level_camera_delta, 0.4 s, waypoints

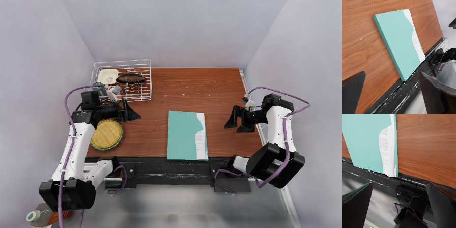R 318 688 300, -47 84 26, 87 50 -3, 85. L -179 628 339, 75 48 47, 66 -63 -41, 86. Camera 854, 0 88 48, 100 0 0

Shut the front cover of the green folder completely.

done
